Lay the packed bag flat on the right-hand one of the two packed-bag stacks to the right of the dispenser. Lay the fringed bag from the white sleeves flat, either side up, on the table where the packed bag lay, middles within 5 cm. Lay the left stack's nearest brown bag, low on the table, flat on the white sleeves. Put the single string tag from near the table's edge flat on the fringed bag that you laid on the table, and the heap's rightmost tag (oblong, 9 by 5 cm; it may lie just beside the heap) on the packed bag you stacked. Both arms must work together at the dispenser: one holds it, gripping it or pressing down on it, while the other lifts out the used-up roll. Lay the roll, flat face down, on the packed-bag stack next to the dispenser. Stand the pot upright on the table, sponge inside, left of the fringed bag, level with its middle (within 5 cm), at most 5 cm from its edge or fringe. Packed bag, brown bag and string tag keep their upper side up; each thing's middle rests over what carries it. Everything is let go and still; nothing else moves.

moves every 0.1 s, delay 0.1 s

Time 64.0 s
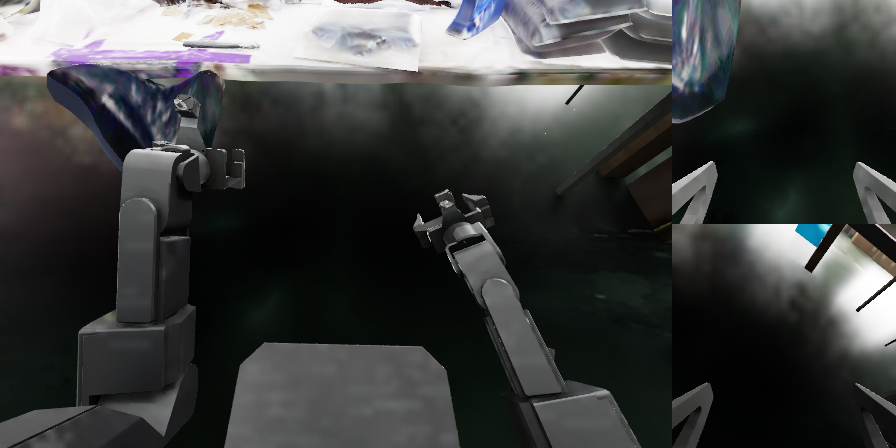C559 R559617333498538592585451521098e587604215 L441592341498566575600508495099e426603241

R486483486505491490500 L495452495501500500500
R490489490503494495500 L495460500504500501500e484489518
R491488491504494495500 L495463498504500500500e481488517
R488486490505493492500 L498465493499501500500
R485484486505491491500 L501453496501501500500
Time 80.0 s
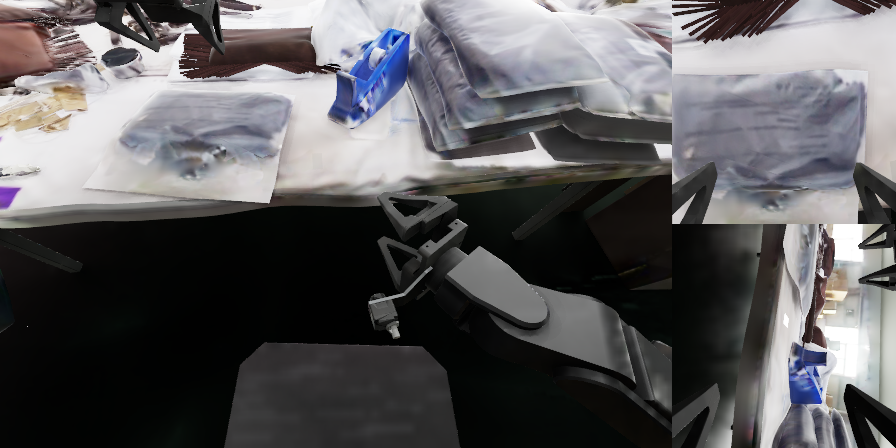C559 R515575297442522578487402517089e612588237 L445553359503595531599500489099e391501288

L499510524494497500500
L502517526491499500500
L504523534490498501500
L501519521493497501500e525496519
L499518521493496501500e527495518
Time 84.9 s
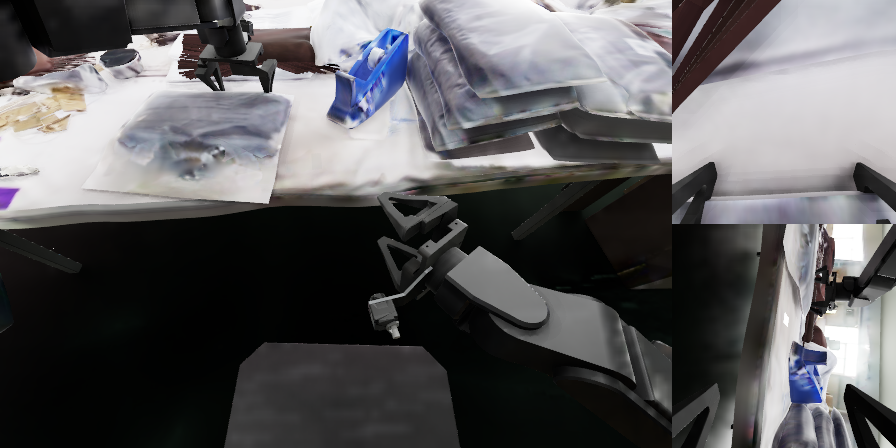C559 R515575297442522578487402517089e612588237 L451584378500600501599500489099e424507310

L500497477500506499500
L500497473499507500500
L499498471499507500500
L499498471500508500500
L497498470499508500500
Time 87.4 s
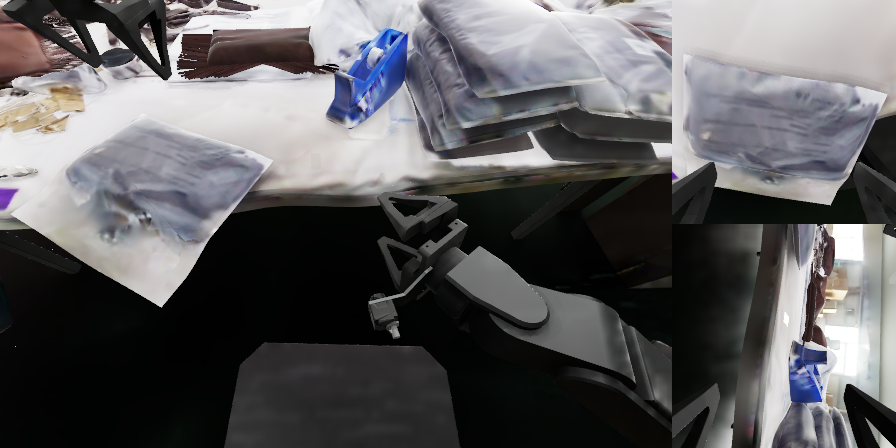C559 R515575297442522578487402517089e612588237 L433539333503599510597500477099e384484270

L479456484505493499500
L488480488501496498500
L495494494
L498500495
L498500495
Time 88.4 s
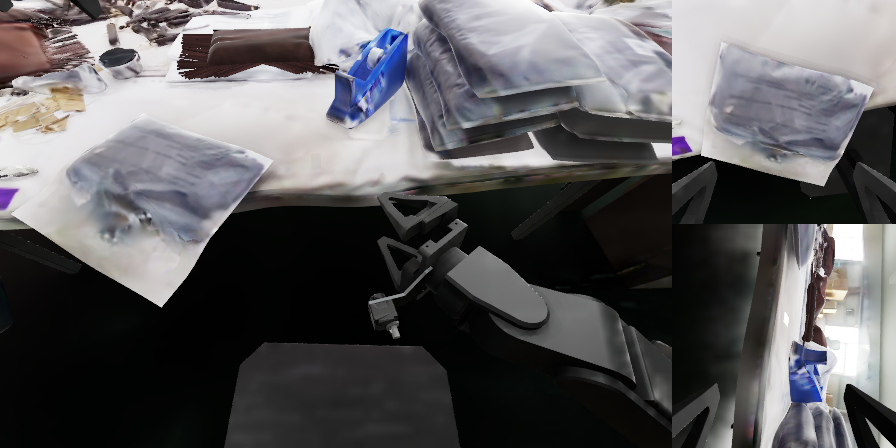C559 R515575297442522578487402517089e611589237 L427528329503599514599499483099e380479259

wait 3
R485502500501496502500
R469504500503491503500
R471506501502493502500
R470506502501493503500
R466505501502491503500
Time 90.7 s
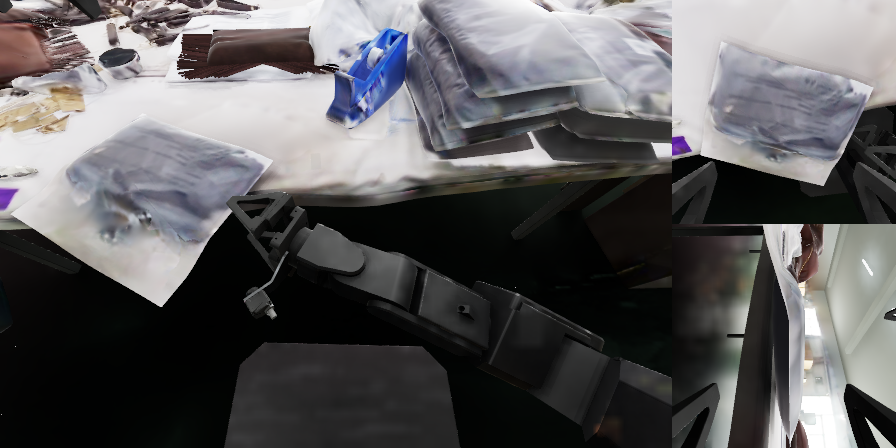C559 R460581302411501546500400501089e577597263 L427528329503599514599499483099e380479259

R474501512
R479500509
R482500507500499499495
R485500505500499499495
R486499505
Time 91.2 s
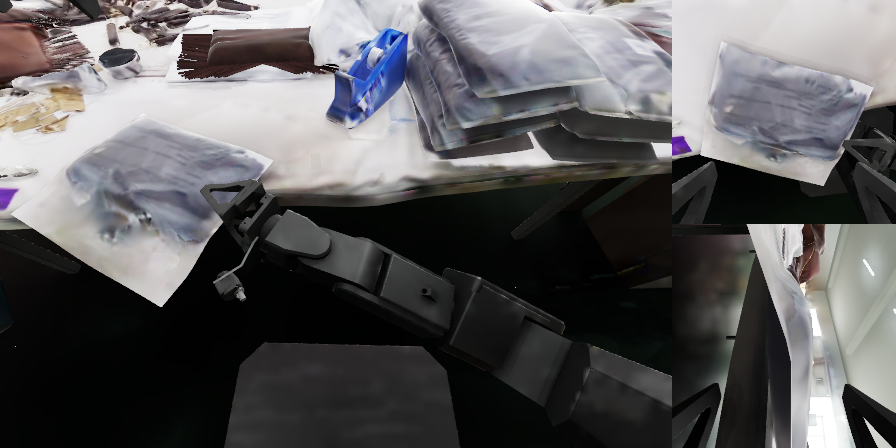C559 R452581307411502546499400501084e568597267 L427528329503599514599499483099e380479259

R488499503
R489499503
R489498503
R490498502
R493497500501500500480
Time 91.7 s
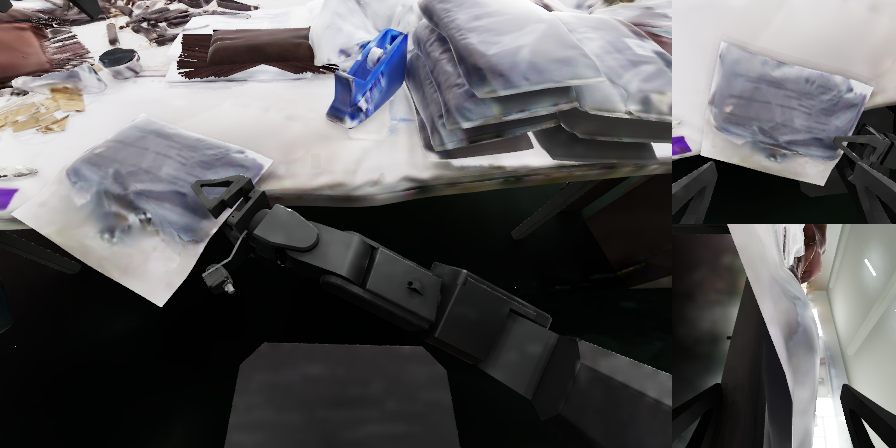C559 R448581309411502546499400502084e565597269 L427528329503599514599499483099e380479259

R495496499501500500480
R496495499501499500467
R496494499501499500478
R497494499501500500465
R497496498500499501478
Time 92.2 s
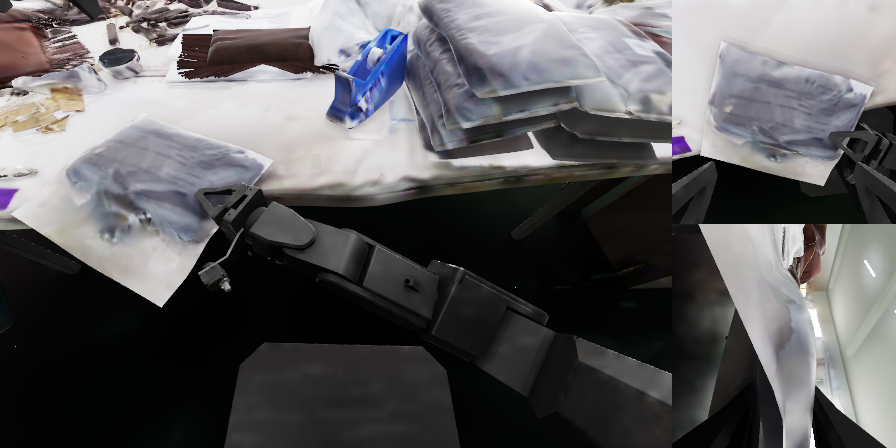C559 R448580309411502545498400501030e564596270 L427528329503599514599499483099e380479259

R497497498500499501488
R497497499500500501494
R497497498500500501495
R497497498500499501495
R497497498500499501477e499498503
R499498499
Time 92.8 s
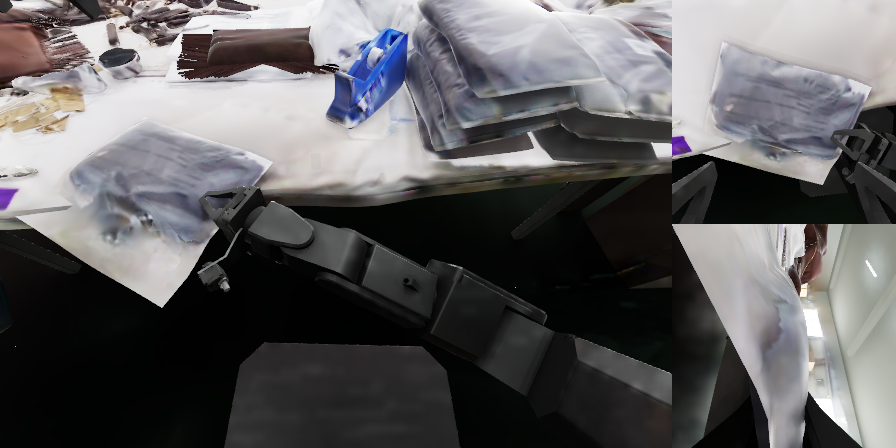C559 R447581309411502545498400501023e563596270 L427528329503599514599499483099e380479259

R499498499
R500498501
R500498501
hold
hold
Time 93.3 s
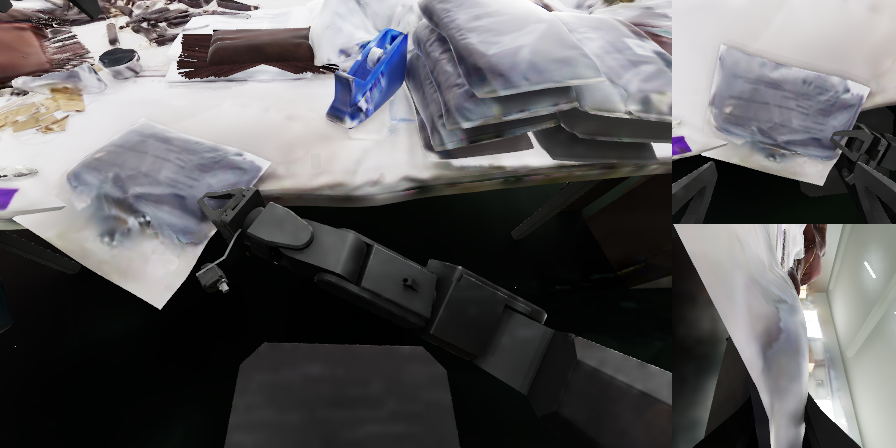C559 R447581309411502545498400501023e563596271 L427528329503599514599499483099e380479259

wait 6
R500485499 L497497505
R500470499 L495494510
R499471497 L495494510
R500464497502500504490 L494493512e507488502
R501461497 L495493513e509487503
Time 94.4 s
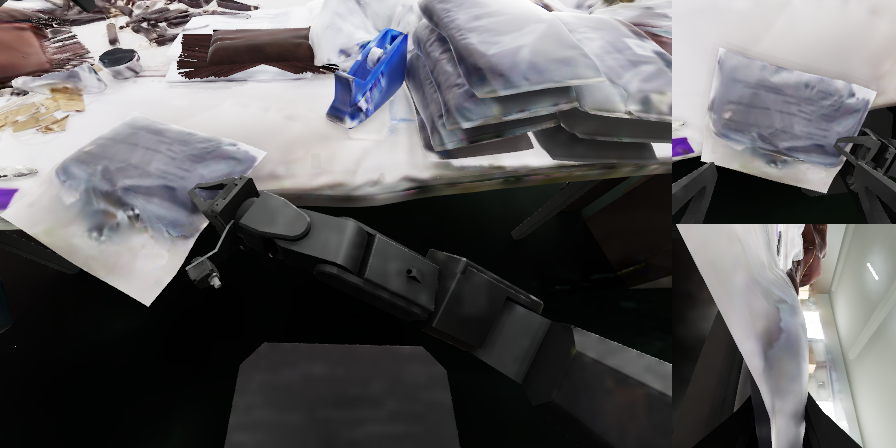C559 R447574308411505545496400503023e561594274 L426527330505599513598497482099e380479259

R500460498502500503490 L494492513
R501454498503499505490 L496492514
R503456497501500503490e493487516 L495493514
R504463499502501503490e496488515 L496493513
R511462500504501504490 L497494513
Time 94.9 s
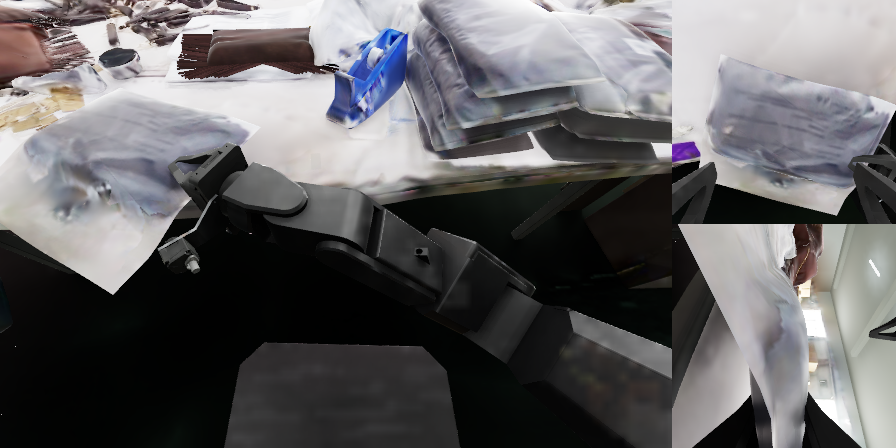C559 R447558308411503545497400501023e559590279 L423524335505599514599498483099e382476260

R520466501501503502490 L497494513
R522467502501503502490 L497494514
R528466505503504504490 L497496513
R533474506502505502490 L497496513
R538479507501506501490e523494503 L497496513e510492508
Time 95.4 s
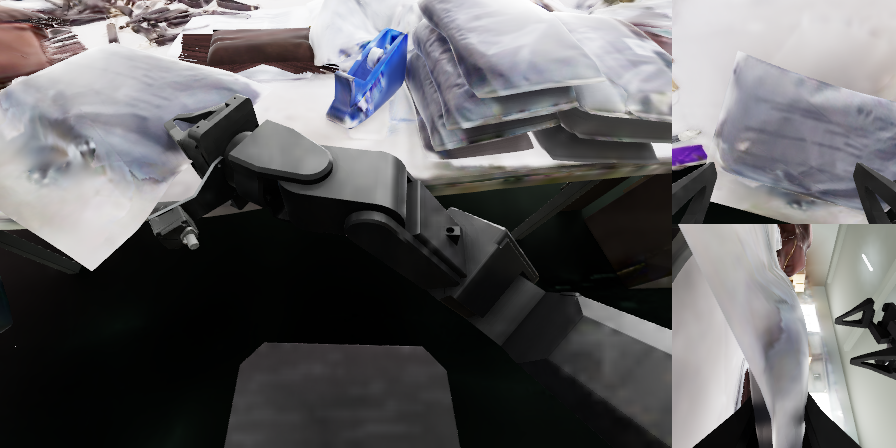C559 R457546309413502549499400502023e561587283 L421521339504599514599498483099e384475262

R530484508502505501490e521494504 L499497511e509492507
R529484508503504501490 L498497510
R532484507501505501490 L499492512
R538479507502506501490 L499492514
R531484508502505501490 L500495511
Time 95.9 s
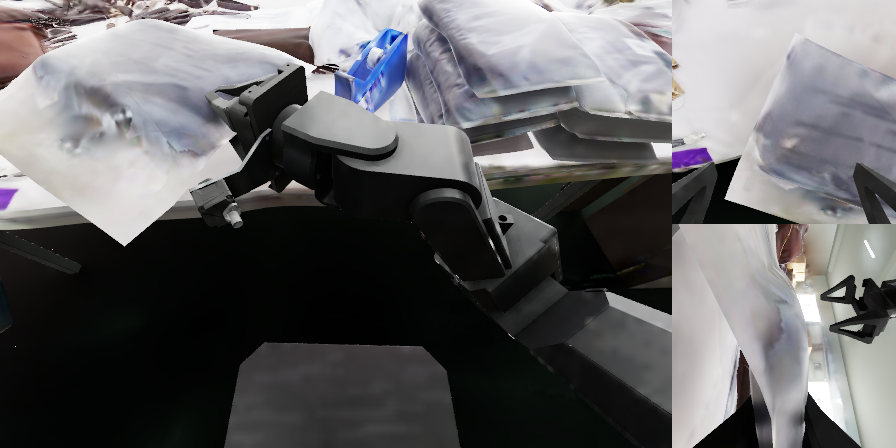C559 R471539311417502555499400502023e568585283 L420520343504599514599498483099e386473264

R530484507502505501490 L502496511
R533486506501506500490 L504497512
R540481509503507501490 L505497514
R530485508502505501490 L504499511
R531489508502506500490 L508501512500498501500
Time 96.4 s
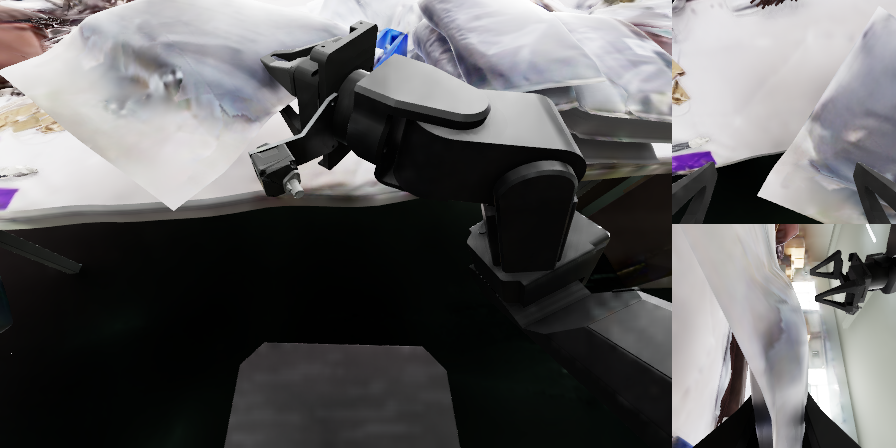C559 R485533314421501561500400501023e576584283 L420519346503599514599499484099e389472267

R534490507501506500490e527492498 L513502514
R542486509502507500490e534489497 L518502515500498501500
R533490509502506499490 L513501512
R531491508502507500490 L515502509500499500500
R534493505501506500490 L518504509501498500500
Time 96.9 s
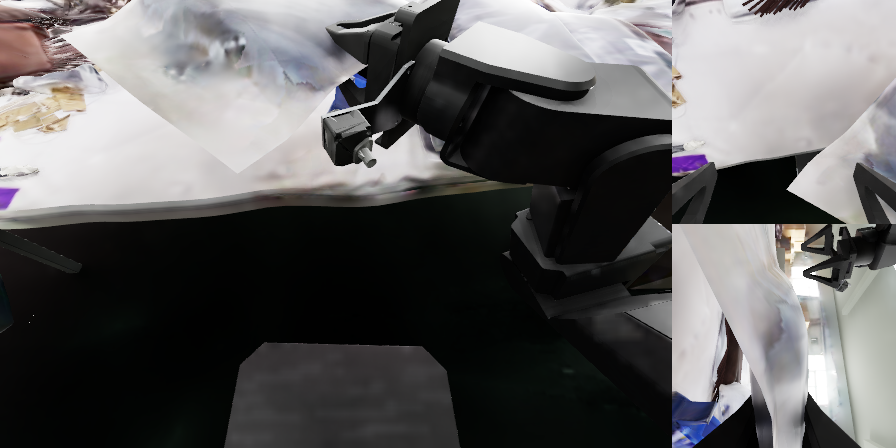C559 R498529317425501566500400502023e586581281 L425520350503599515599499489099e393471271

R542491507502508500490 L523507509501499501500
R534495508502508499490 L520505506
R531497506501506499490 L522507504499501500500
R535498505500506500490 L524508504500499500500
R544498508501509499490 L527510504
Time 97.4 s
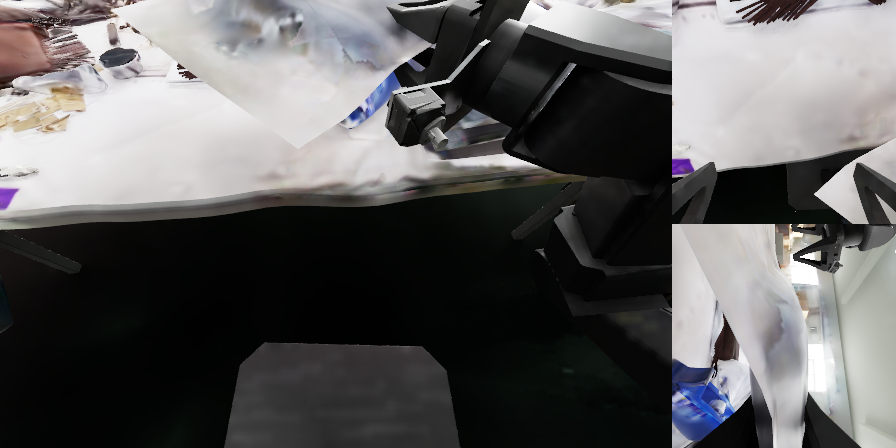C559 R513525319431500572501400500023e596579276 L431522353502599517600499495099e396470275

R533501506500507499490e530493482 L523507502
R530502504500506499490e529494480 L522507503499501501500
R534503504500506499490 L523508504500499500500
R543503506499508499490 L528510504500500501500
R532503505499507499490 L523508502
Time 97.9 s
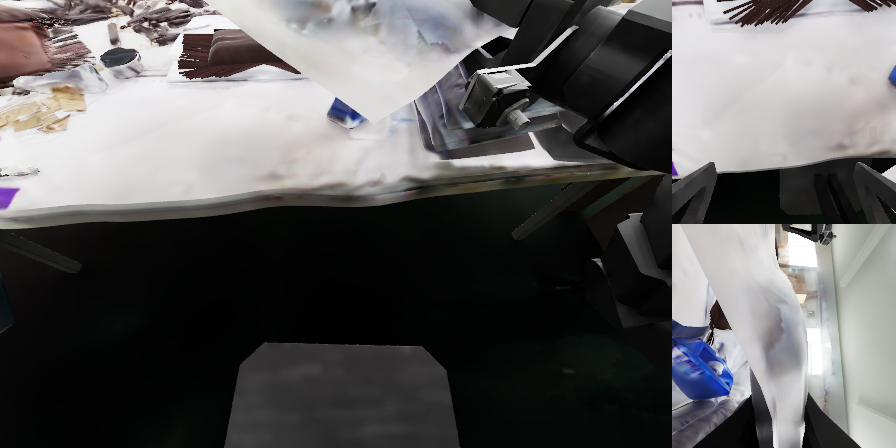C559 R530524322439500579501400500023e609576267 L439526354501598518600499499099e400470279

R531501505500506499490 L523507502e509505514
R535501505500506500490 L523508503500500500500e509507515
R546503509499510499490 L526511504
R536502509500509498490 L522508503500501501500
R533501508500507499490 L523506503
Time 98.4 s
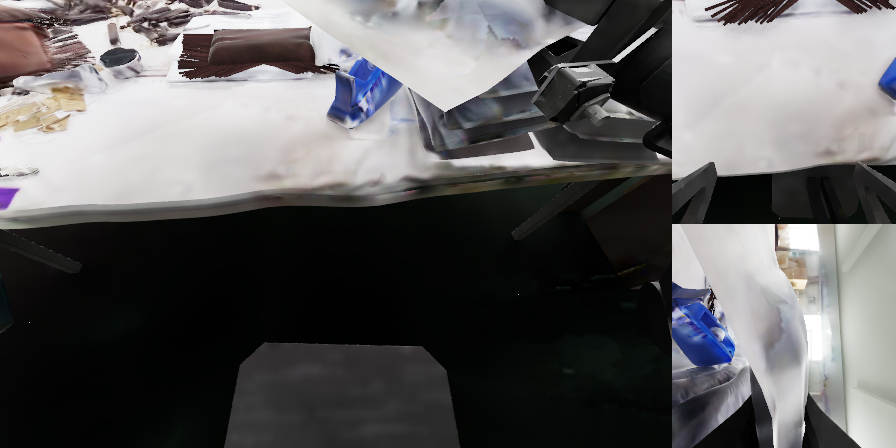C559 R544524323446500584500400500023e619574256 L446529355501598518600499501099e404472284

R537502507499507500490 L525508503500500500500
R548503510499510499490e525488466 L527511503
R536503509499508498490e519489475 L522509502499502501500
R535504507498508498490 L522508502499501501500
R538502506499508499490 L524508503500499500500
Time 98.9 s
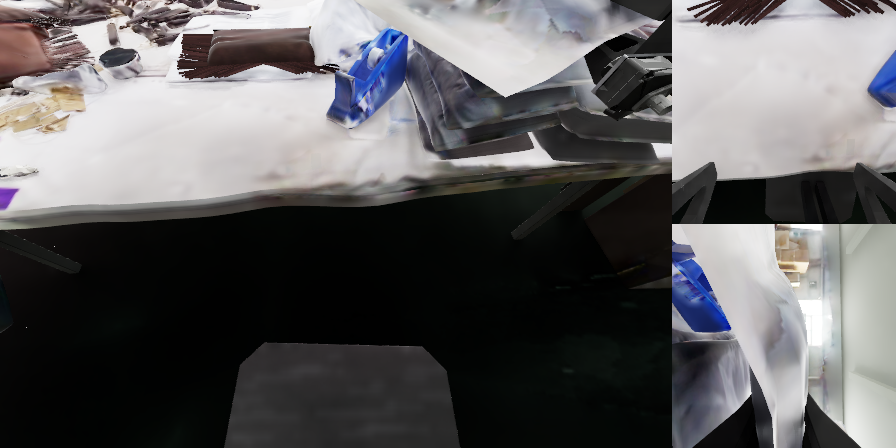C559 R558524324452499588501400500023e626571245 L453531356500598519600499504099e408473288

R546502508499510499490 L528510503
R536503507499508498490 L522508502e511509514
R535502505499507499490 L521507503500500500500e511510514
R538503504499506499490 L522508505501499500500
R547504506499508498490 L527510504500500501500
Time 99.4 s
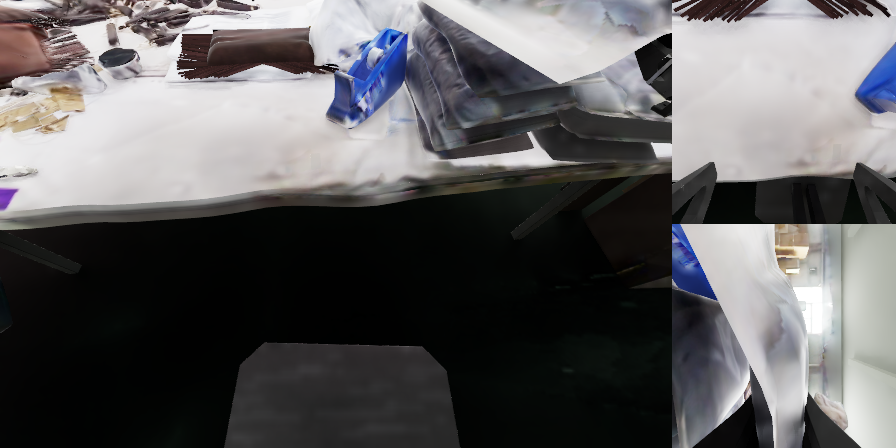C559 R573524326459499591501400500023e629570235 L461535357500598519600499507099e413475293

R537503506499507499490 L522507504
R535503504499507499490 L522507504500500500500
R538503503499506499490e509488477 L521507506
R546502503498507498490e511485474 L525509505500499499500e516513516
R537505504497507497490 L520507504e512512513
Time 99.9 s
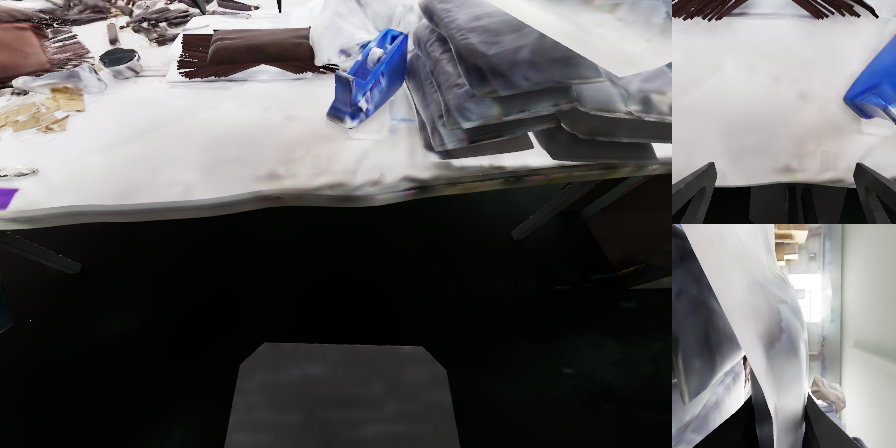C559 R589525327466501594501400501023e631568226 L469538358498598519600500510099e419477297

R536502503499507499490 L520508505500500500500
R537503501499505499490 L521507506501498500500
R546504502499507498490 L526508507501498500500
R537504503498506498490 L521507504
R535502501498506499490 L520506505
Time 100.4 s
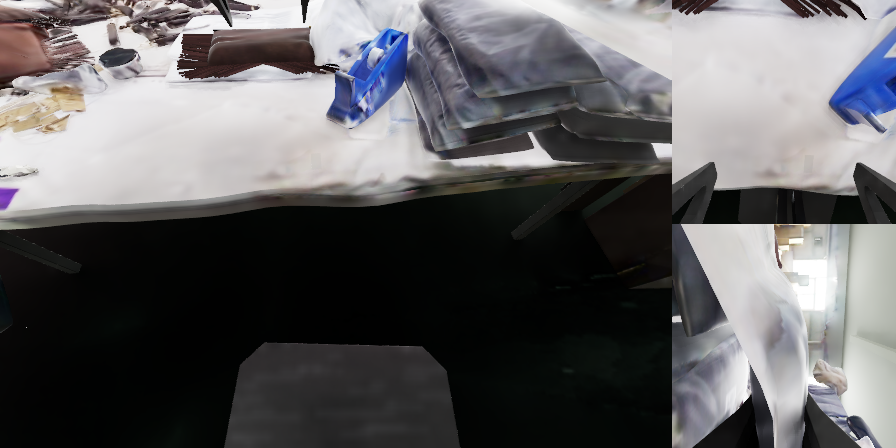C559 R605527328474502596502400502023e633565219 L477542359497598520599500512099e425481302

R537502500499505498490 L520506506501498499500
R545502501499507498490 L524509506e519513513
R536503502498506499490 L521509503
R534503501499506498490 L513505503
R537505500499506497490 L506500503
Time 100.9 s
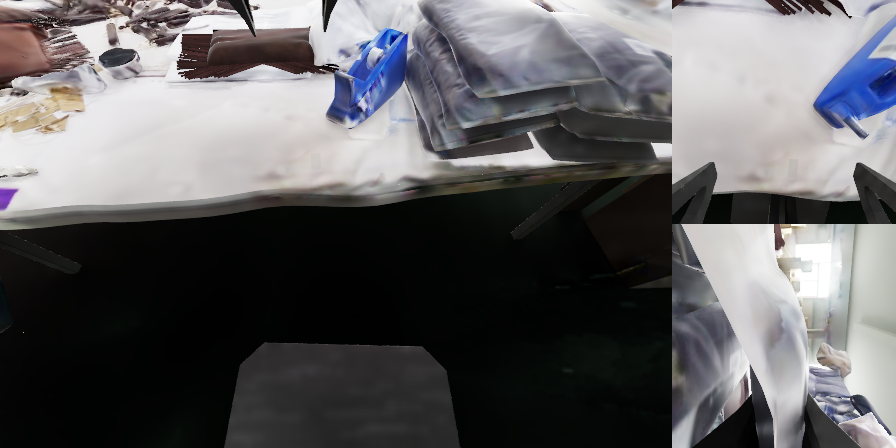C559 R618528328479502598501400502023e633564215 L483544360498598520599500514099e429484305

R543507500498507498490 L505499503
R531505500498505499490 L505500503
R519511500497503498490 L505500501
R512516499497502497490 L504501500
R511521499496502498490
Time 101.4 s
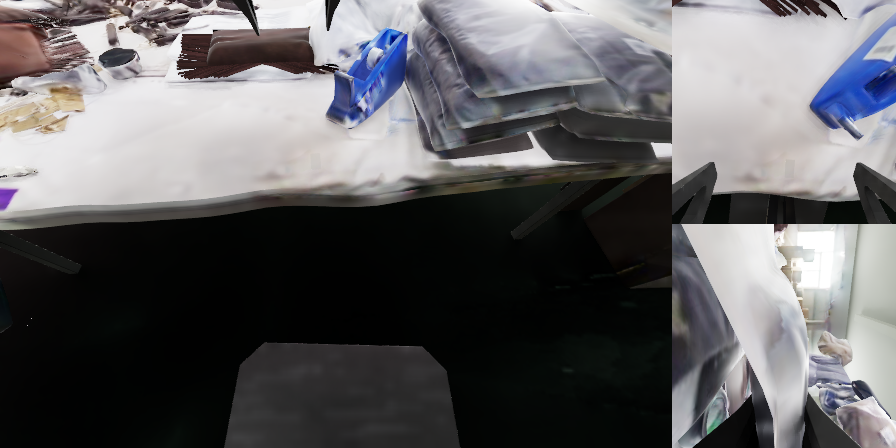C559 R630533328484504599500400504023e633563212 L484544360498598520599499514099e430484305

R509515500497501499490
R505514500
R504515499
R503517499497501500490e500499493
R503515499496501500490e501497494
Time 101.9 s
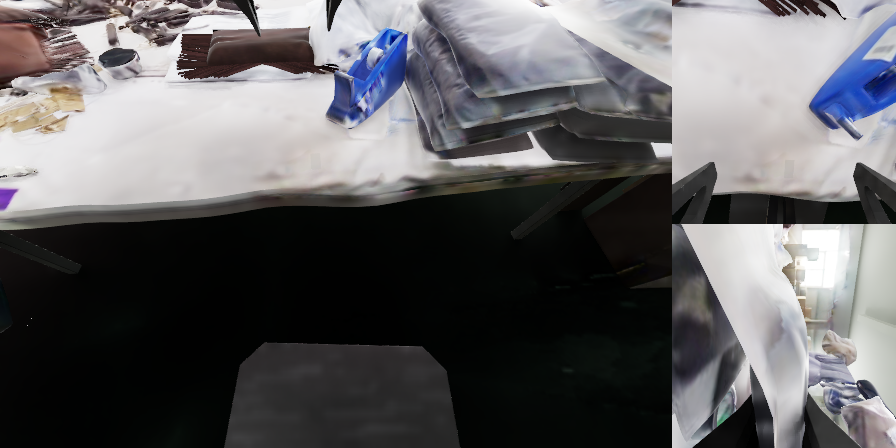C559 R631539328484506599500400506023e633564210 L484544360498598520599499514099e430485305

R502512499497500499490
R503509499
R503510499
R503511499
R503510499
